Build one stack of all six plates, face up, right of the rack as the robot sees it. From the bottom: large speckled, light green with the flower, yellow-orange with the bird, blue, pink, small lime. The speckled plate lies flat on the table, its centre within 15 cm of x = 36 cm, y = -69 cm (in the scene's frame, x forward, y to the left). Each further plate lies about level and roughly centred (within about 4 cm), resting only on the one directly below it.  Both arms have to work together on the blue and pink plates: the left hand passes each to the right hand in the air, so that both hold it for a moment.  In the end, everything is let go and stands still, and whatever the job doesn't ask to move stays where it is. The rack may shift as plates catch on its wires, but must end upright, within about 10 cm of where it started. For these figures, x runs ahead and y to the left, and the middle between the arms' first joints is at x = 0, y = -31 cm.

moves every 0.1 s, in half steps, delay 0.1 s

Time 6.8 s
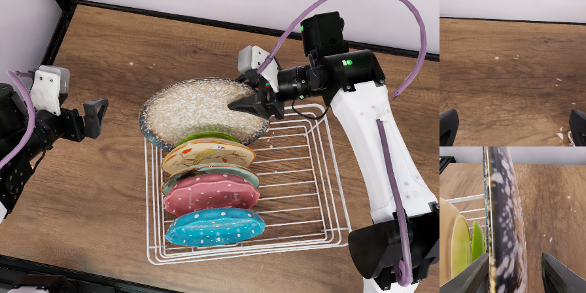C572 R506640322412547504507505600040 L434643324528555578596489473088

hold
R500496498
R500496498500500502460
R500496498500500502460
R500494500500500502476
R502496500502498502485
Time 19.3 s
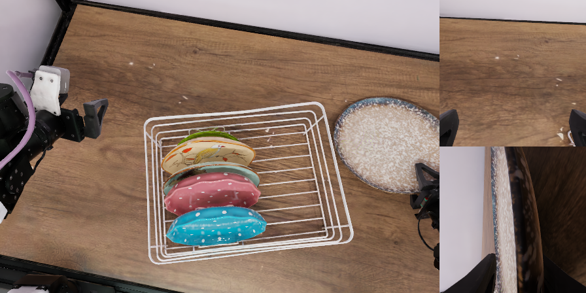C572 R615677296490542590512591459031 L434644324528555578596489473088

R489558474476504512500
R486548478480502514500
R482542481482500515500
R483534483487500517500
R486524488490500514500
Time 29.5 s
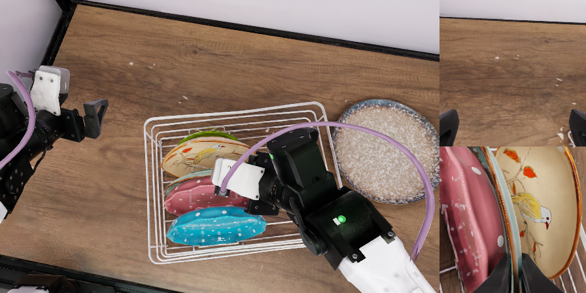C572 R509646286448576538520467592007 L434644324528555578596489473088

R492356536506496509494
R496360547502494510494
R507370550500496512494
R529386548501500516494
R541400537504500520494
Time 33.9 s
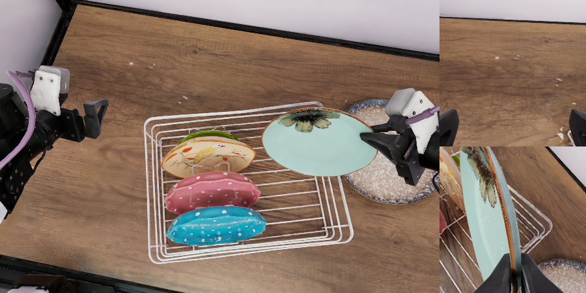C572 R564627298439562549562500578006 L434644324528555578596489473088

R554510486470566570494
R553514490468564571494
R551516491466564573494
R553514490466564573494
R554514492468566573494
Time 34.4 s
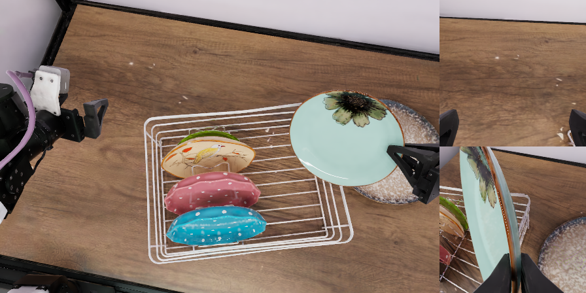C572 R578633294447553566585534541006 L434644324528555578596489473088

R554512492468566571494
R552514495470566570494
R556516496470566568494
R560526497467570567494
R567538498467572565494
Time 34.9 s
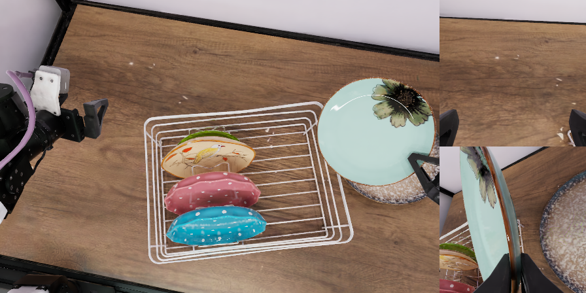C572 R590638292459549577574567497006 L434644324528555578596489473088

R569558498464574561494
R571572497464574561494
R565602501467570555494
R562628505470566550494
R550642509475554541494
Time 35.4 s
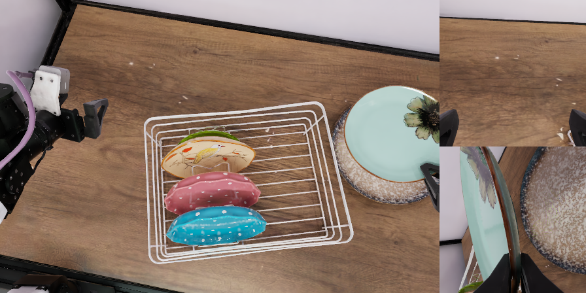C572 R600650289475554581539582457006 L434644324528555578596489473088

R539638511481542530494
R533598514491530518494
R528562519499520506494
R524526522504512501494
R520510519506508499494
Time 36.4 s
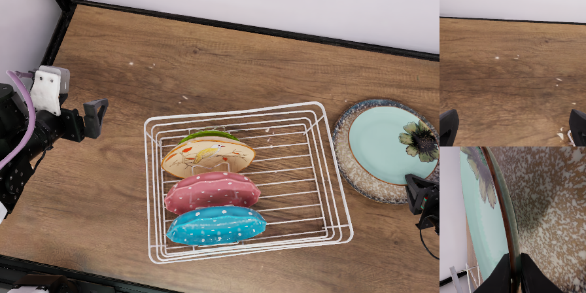C572 R605671290484558579513581443006 L434644324528555578596489473088

R504512501
R502506502
hold
hold
hold
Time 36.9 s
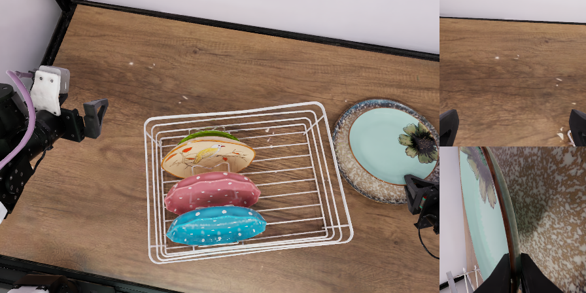C572 R606673290485559579512581442006 L434644324528555578596489473088

hold
hold
R504516499506498501494
R508534499512498500494
R508546499513498502494
R506544499511498502494
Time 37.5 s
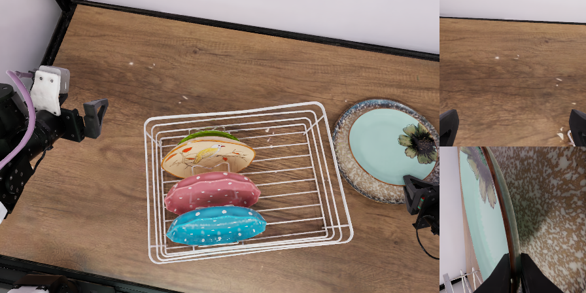C572 R607677290485559580512581443006 L434644324528555578596489473088

R503520506512496500494
R501512506508496499494
R496508501504496501494
R496506499
R495504495494498503514
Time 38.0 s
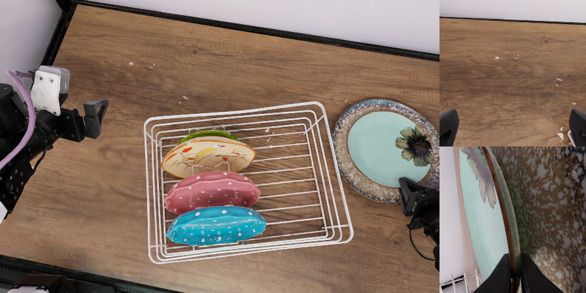C572 R608682290486555582513583446006 L434644324528555578596489473088

R495502493488498502508
R495500485478498500509
R498500476469498499500
R502500475471500497500
R500506476475500498500
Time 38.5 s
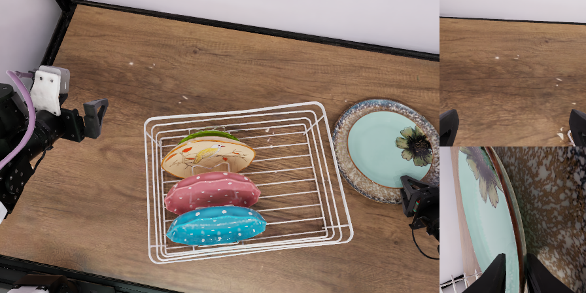C572 R609680290485558580513581444015 L434644324528555578596489473088

R493516475480500500500
R494518477482500501500
R495512483486500501500
R497510484486500501500
R496508487488500500500
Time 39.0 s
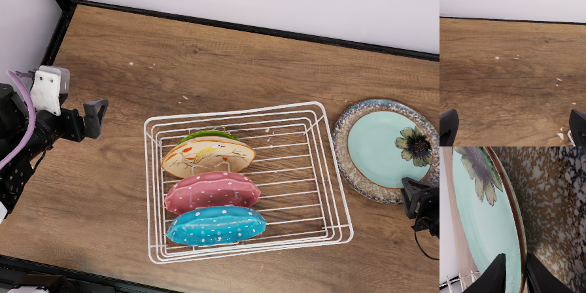C572 R609681289486562577514578439015 L434644324528555578596489473088

R496504489490500502500
R494504491492500501500
R495506493
R495506497
R496504499
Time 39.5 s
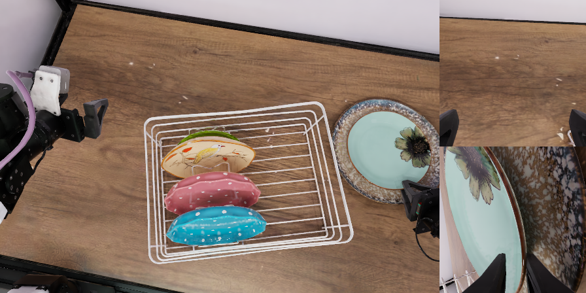C572 R609681287486566574514575436015 L434644324528555578596489473088

R496502501
R496502501
R496502501
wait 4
R504490477
R508476454
R488442443508484488506
R462416438515468479506
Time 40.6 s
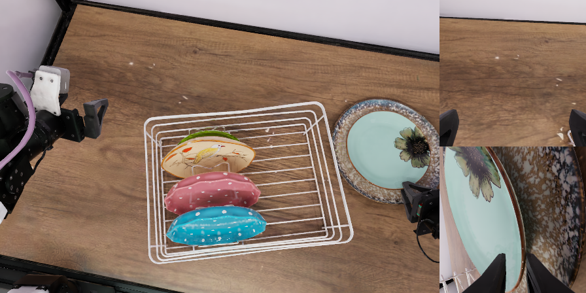C572 R609679286486565574515576436016 L434644324528555578596489473088

R421414455519448468507
R393428470516434463500
R381446483513428459500
R375452492513424457500
R382446499516426454500
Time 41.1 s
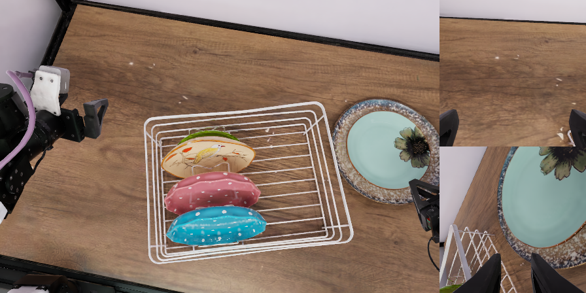C572 R594656283476556579556575464023 L434644324528555578596489473088

R389438504521428449500
R389446506523428447505
R389456504523428447505
R391466505523430447500
R394474507523430445500
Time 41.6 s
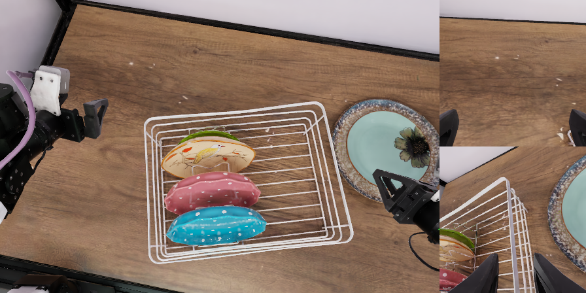C572 R574643286459552575582557506027 L434644324528555578596489473088

R396480511524432443500
R399486512526434440500
R401500516524436441500
R402516518522438439500
R402522522522438439500
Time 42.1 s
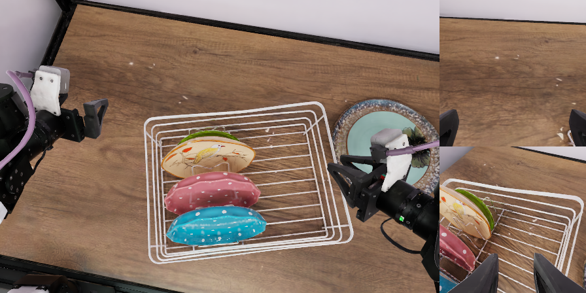C572 R547634289442554561579519558027 L434644324528555578596489473088

R402522522523438437500
R405520523525438437500
R405522523527436436500
R416526521524442441500
R428530517520448444500
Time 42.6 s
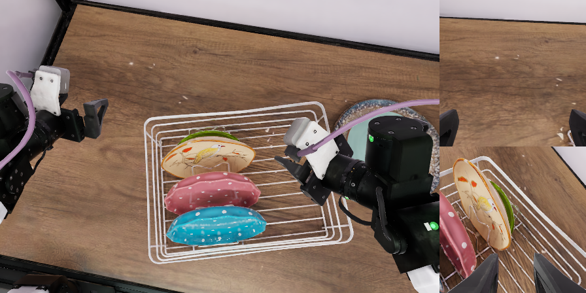C572 R526631292438561549551484585027 L434644324528555578596489473088

R453534512512462453500
R471534509507472462500
R495538505501484473500
R507538503496494480500
R511538502494498487500
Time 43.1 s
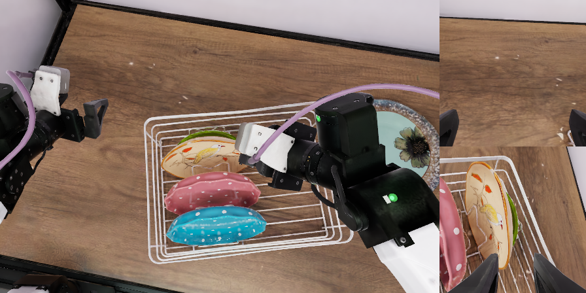C572 R515631295440568543525465590027 L434644324528555578596489473088

R511534502492502489500
R509532503490502492500
R509532503490502492500
R507528503491502494500
R504518501495502495500
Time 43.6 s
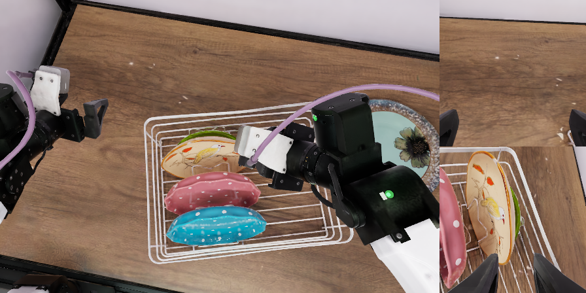C572 R516633294442571541523466591027 L434644324528555578596489473088

R504506501
hold
hold
R500496500
R500496500
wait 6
R484516513
R468536526
R456554536
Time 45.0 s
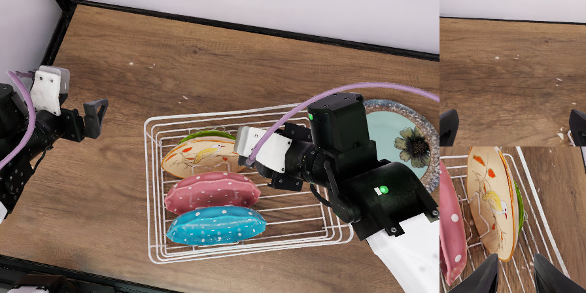C572 R516636295444572540523467591027 L434644324528555578596489473088

R447570544500502502500
R454568541
R462560535500506502500
R472550527498506502500
R477544520
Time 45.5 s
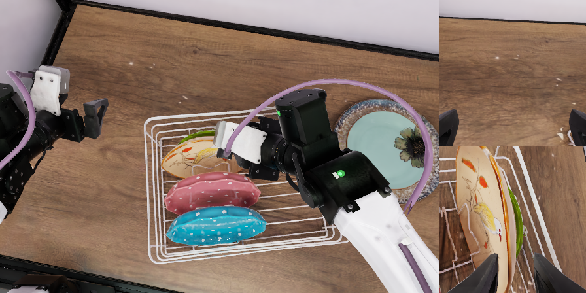C572 R508644301444572541521465591027 L434644324528555578596489473088

R486538513496504501500
R491532506
R494526503
R496526501
R496526501494504501500
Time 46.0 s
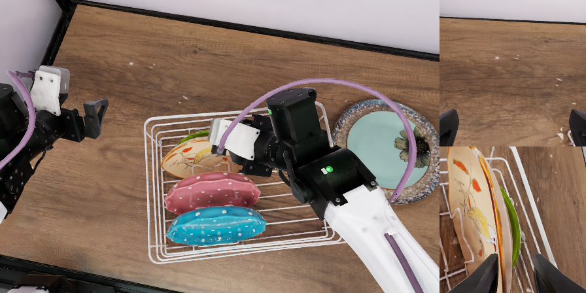C572 R506646303443571542522464591027 L434644324528555578596489473088

R498526498494504501500
R498526498494504499500
R499522496
R500510500
hold
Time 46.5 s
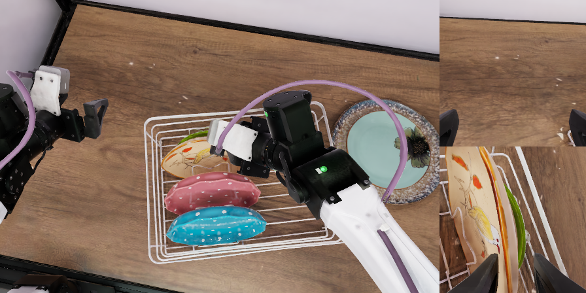C572 R506649303444572541524466591027 L434644324528555578596489473088

hold
hold
R500498500502500500472
R500498500502500500472
R500498500500500500484
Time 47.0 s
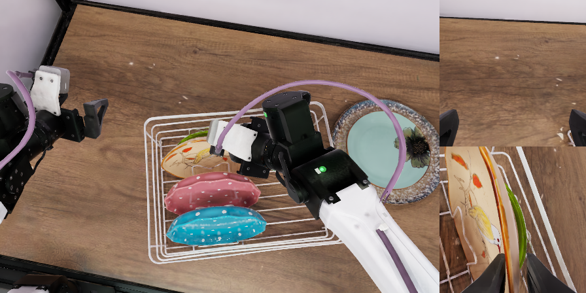C572 R506649303444572541524467591012 L434644324528555578596489473088

R500496502502500502493
R502498502502500500493
R500498502502500500493
R503486491513498502493
R503474481523496504493
R503460473535496504493
R502446467541496503493
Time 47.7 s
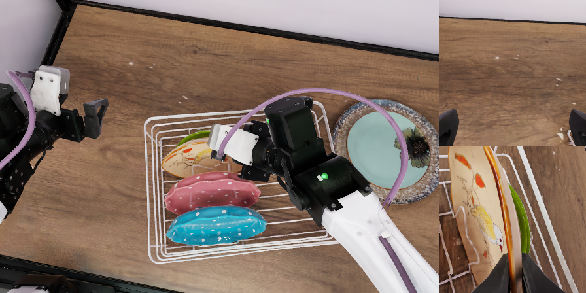C572 R506649301443570544524463590008 L434644324528555578596489473088

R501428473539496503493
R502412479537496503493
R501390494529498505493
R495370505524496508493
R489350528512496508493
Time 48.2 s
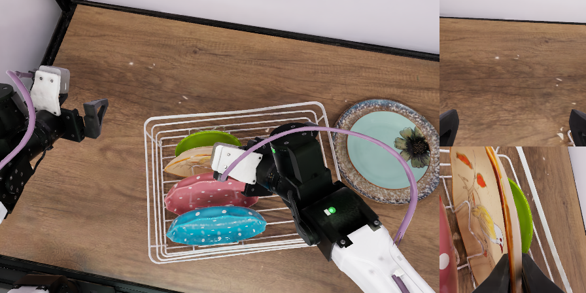C572 R508646297446566552522451584007 L434644324528555578596489473088

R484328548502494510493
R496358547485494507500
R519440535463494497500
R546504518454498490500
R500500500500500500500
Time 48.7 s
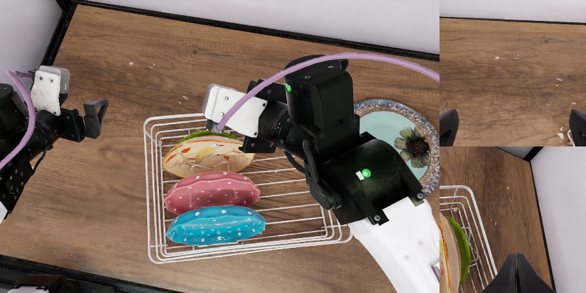C572 R506617311442560555526450583000 L434644324528555578596489473088

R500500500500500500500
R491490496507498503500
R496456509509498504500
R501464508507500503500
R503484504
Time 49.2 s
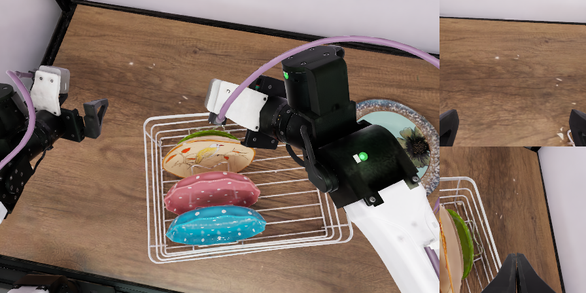C572 R506620310443562554525451583000 L434644324528555578596489473088

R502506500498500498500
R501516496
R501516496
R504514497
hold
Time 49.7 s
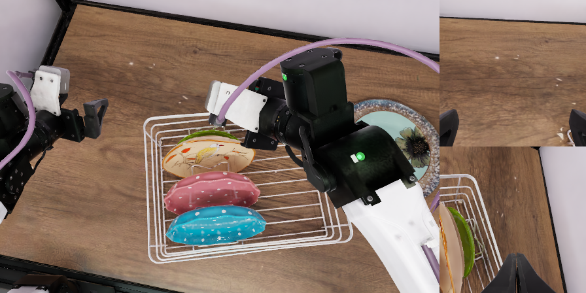C572 R506622310444563553525452584000 L434644324528555578596489473088

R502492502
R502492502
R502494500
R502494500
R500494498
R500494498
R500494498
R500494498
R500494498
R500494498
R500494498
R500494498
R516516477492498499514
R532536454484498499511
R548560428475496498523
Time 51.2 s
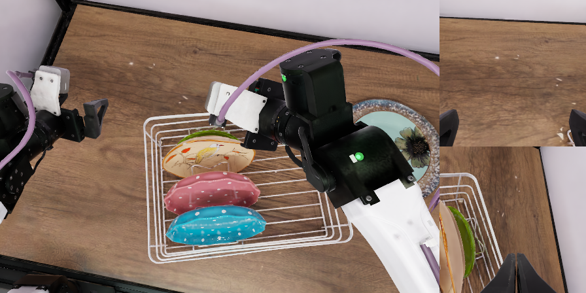C572 R506623310444564553525452584006 L434644324528555578596489473088

R564574413471496497513
R556564425473494499515
R542554438477494498507
R521536460486492499500
R511528472489494498500
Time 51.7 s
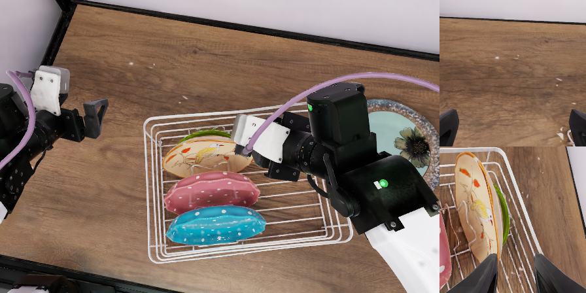C572 R515632298444570544525464590029 L434644324528555578596489473088

R509518480491494497500
R507514484493496497500
R507512484493496497500
R508512486496496499500
R508510488
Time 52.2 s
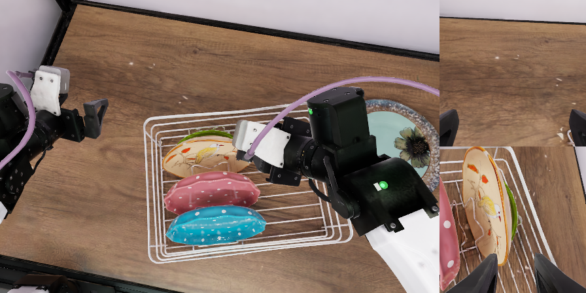C572 R516634296443571541523466591029 L434644324528555578596489473088

R506508491
R503504493
R499502496
hold
hold
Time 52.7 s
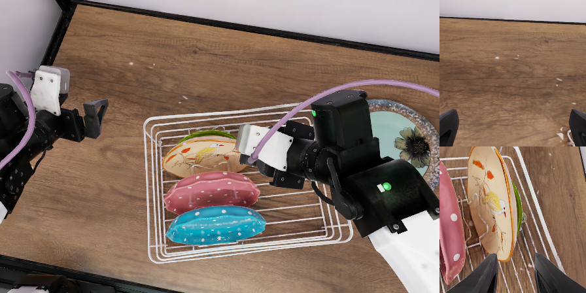C572 R517635295443572540522467592029 L434644324528555578596489473088

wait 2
R484522513500502500500
R468542526502504500500
R456556538
R448564550
R448566552500506500500
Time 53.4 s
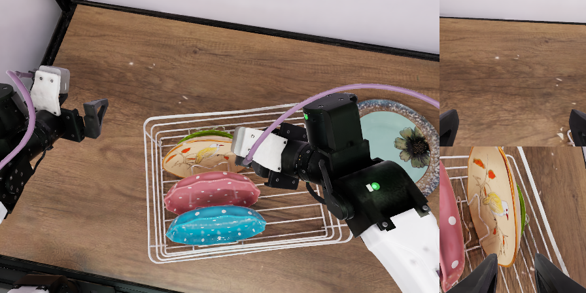C572 R514639296443572539521467592029 L434644324528555578596489473088

R456560551502508500500
R465544541502508500500
R472534536502508500500
R481524528502506500500
R486520523502506500500
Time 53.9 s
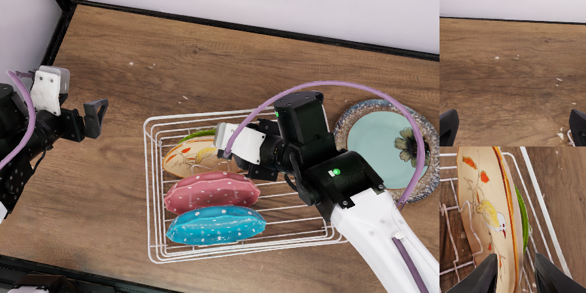C572 R508647301443572539521467592029 L434644324528555578596489473088

R487514521502506500500
R489514518502506500500
R489516516
R488516514
R490516512
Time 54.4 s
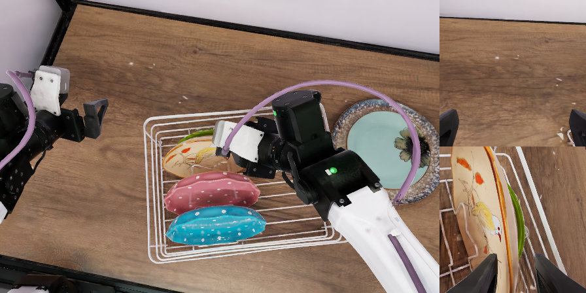C572 R507647302443572541523466591029 L434644324528555578596489473088

R496512509
R499504506
R501498504
hold
hold
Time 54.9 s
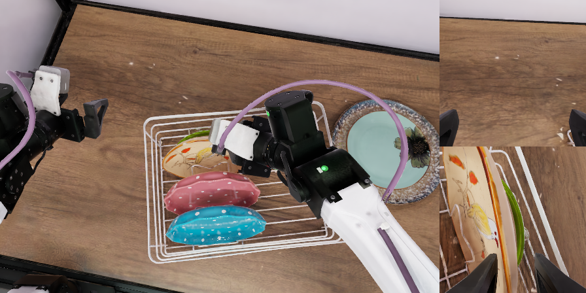C572 R507649304444572542524466591029 L434644324528555578596489473088

hold
R498500498
R496502499
R496502499500500500471
R496502499500500500471
R498502498500500500482
R498500502502500500493
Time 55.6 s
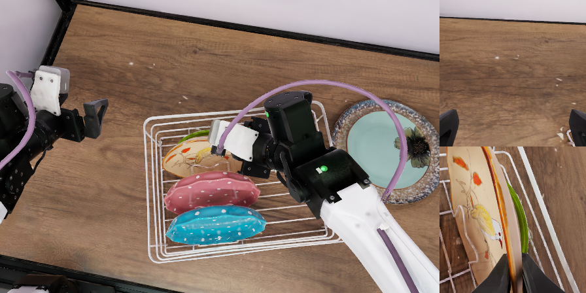C572 R506649303444572540524467591008 L434644324528555578596489473088

R499500504502500500493
R499500504502500500493
R499488494514498499493
R499476484525494502493
R499460472535494504493
R500446467543496502493
R501430471541496503493
R500414480539496503493
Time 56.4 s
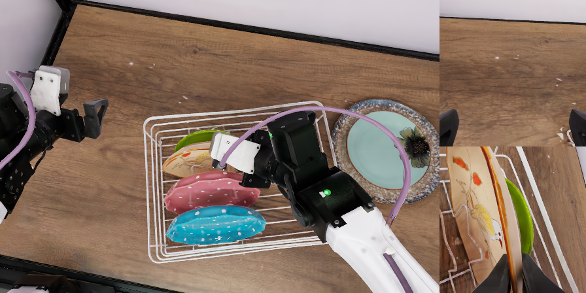C572 R507648298444566550524456586008 L434644324528555578596489473088

R499392496531496505493
R499370506526496508493
R497350529514496508493
R494328548504494509493
R498330557496494511493
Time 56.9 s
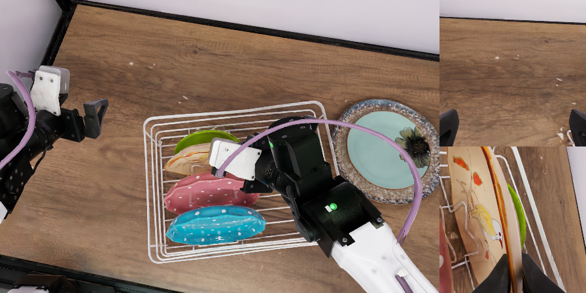C572 R507641299447567552522451585008 L434644324528555578596489473088

R510362555488494510493
R534410532481496507493
R548432520485500505493
R540438509495500507493
R524438500504498509493
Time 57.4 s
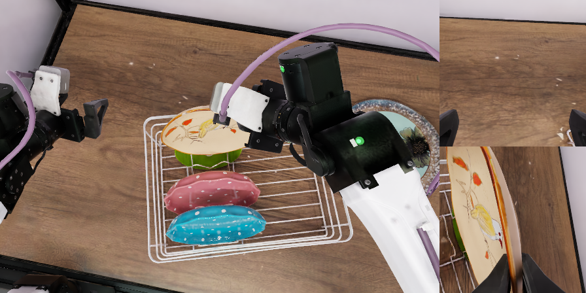C572 R510627309448573545524462589008 L434644324528555578596489473088

R505436495510494512493
R493436495513492514493
R491434497515492514493
R492432499515492514493
R492436499515492514493
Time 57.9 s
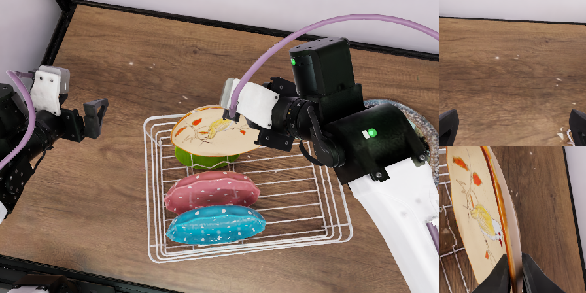C572 R513626309449575543525464590008 L434644324528555578596489473088

R494444499512494512493
R497462496508496509493
R499474496507498505493
R501476496507500503493
R502478498507500503493
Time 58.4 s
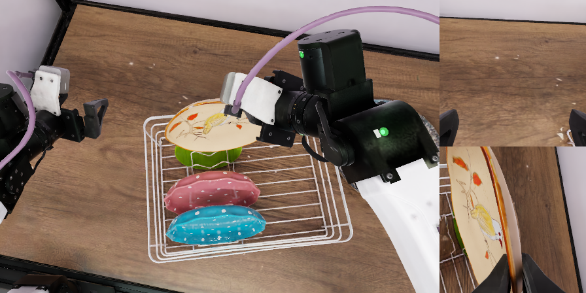C572 R512621309445571544524463590008 L434644324528555578596489473088

R502482500
R500492502
R499500504
R499506506
R499506504
